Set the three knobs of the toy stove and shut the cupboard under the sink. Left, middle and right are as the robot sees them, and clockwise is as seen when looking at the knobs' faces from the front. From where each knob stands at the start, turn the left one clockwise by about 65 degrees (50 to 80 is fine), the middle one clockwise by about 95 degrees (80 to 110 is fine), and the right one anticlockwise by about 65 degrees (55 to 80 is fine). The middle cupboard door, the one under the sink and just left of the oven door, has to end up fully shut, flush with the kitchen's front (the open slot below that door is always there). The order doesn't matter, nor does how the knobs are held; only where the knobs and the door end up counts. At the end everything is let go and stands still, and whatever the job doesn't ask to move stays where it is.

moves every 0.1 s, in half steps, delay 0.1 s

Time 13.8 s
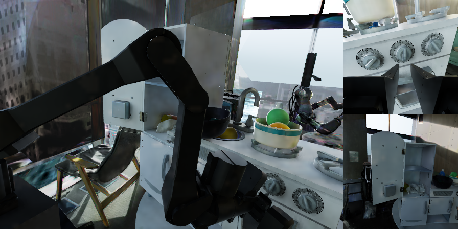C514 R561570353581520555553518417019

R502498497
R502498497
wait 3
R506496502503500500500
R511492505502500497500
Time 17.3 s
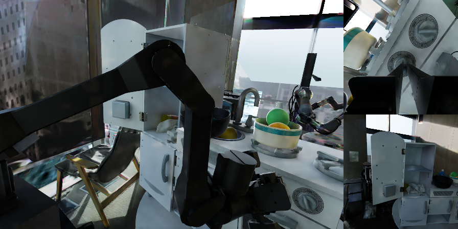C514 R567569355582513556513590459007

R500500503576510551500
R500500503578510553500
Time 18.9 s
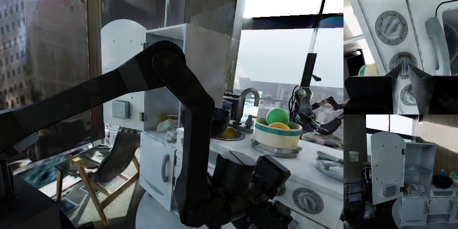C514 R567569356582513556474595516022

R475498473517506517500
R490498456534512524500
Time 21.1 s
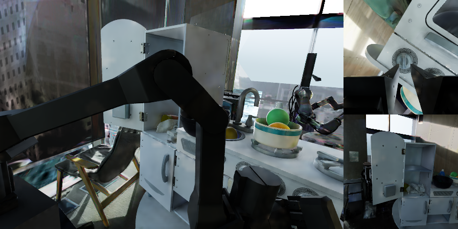C514 R576569341588509547457556571019

R506500502
R509500501
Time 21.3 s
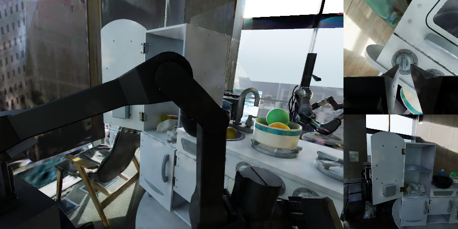C514 R576569341588509547457556571019

R509498504
R509498504
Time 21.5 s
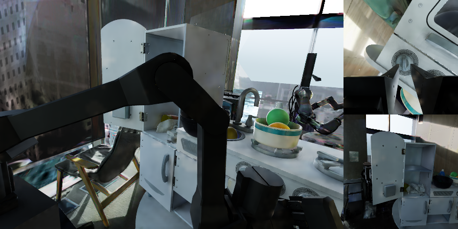C514 R577569341588509547457556571019

R508502503
R507500500
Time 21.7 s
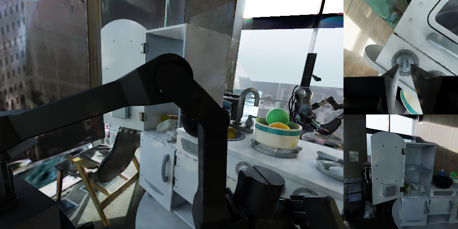C514 R578569342588509547457556571019

R506500502502500501495
R507500505502500501495
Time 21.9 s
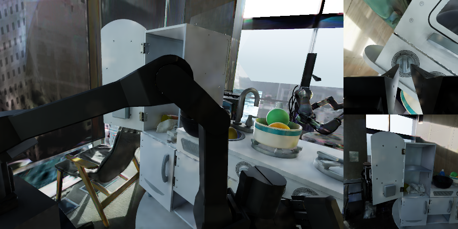C514 R579569342588509547456556571015

R506500502500500500492
R502500501500500500495
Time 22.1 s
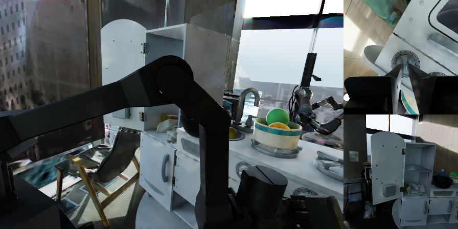C514 R579569342588509547456555571008

hold
hold
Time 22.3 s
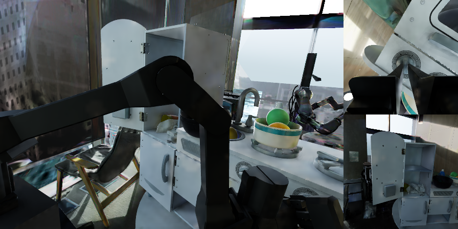C514 R579569342588509547456555571006

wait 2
R499502502472498485500
R500500500445496471500
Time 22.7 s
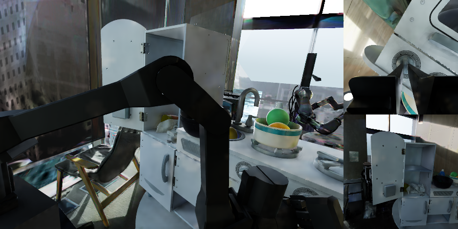C514 R579569342588509547458559569006

R500500500416494456500
R500500500405492450500
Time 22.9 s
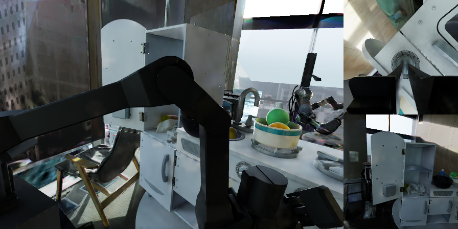C514 R579569342588509547466581548006

R501500498399492448500
R500500500399492448500
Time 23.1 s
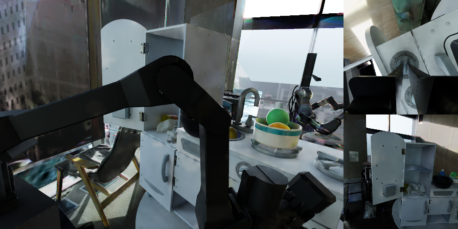C514 R579569342587509548482597515006

R501502498423494460500
R501500498448496470509
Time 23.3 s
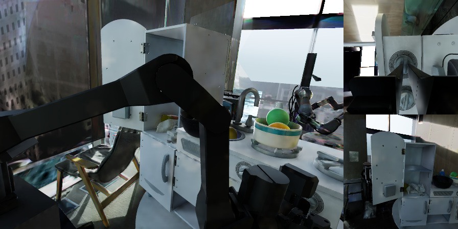C514 R579569342587510548500598481006

R501498498478500487500
R502500501493500495500
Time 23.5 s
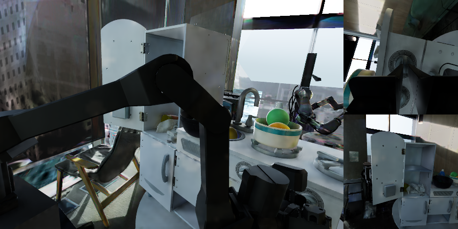C514 R579569342587510548504596474007

hold
hold
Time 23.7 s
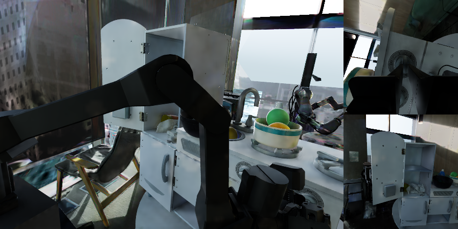C514 R579569342587509548504597474007

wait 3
R498498499500500500514
R497500498500500500512
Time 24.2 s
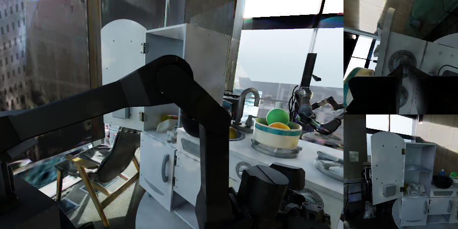C514 R579569342587510548503597474013

R487500494500500500506
R481496489
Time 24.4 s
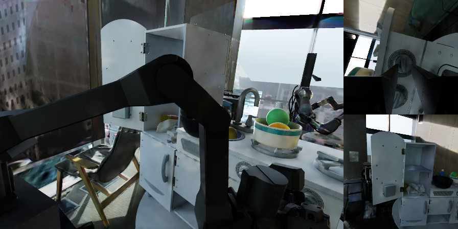C514 R578569342587510548503597474017

R460498487499502502540
R446498486497502505540
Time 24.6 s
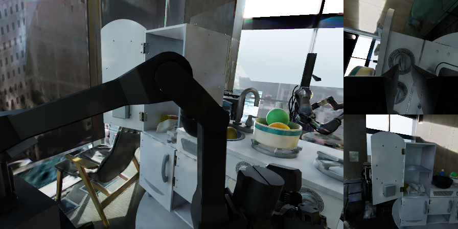C514 R575569341587510547502597474032

R434498485495502511540
R430498488491500516532
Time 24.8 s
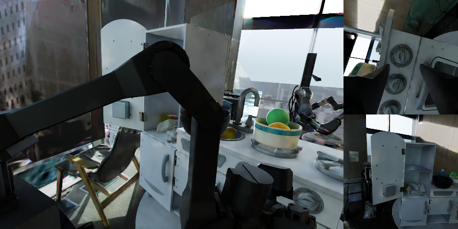C514 R568569340587514547499596473070

R442498488492502514516
R453500491494502513505
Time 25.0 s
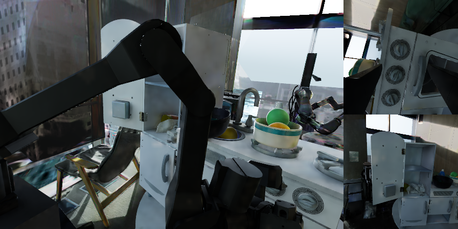C514 R562569338586520546494595470087

R472498495497500508500
R483500496497500505500
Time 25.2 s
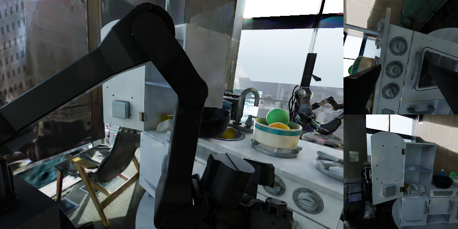C514 R558568338586524545490594469085

R494498498
hold
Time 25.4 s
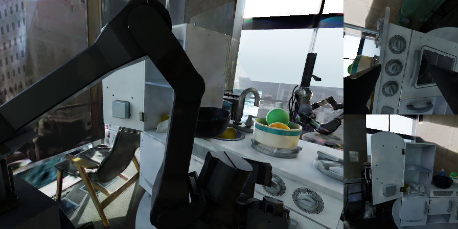C514 R557568338585525546490594468085

hold
hold
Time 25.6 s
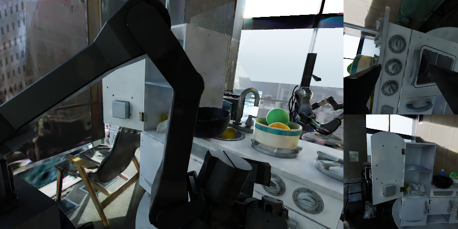C514 R557568338585525546490594468085

hold
hold
